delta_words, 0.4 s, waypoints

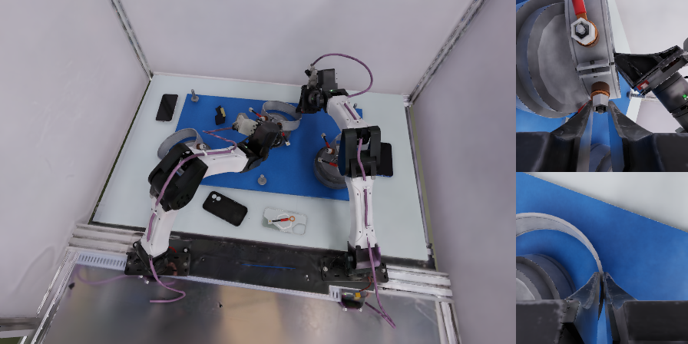R 153 877 746, -42 69 59, 91 33 26, 5. L 58 826 614, 17 39 90, 42 -86 30, 15. Camera 937, -1 88 47, 100 1 0

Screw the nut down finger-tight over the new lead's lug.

R right 3 up 1 away 1 tipaway 0 close 5 L right 4 near 1 tipaway 4 cw 8 tipleft 19 close 15
